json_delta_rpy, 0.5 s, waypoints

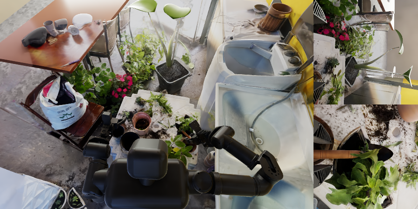R 349 -277 121, 38 30 -87, 63 -77 1, 37. L 476 221 258, 94 -16 -29, -17 -99 0, 94. Camera -151 -20 1257, 57 -2 -82, 1 -100 3

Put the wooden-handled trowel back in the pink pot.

{"right": {"position": {"x": 0.1, "y": 0.0, "z": -4.2}, "rotation": {"roll": 0.2, "pitch": 0.1, "yaw": 0.1}, "grip": 0.00}}
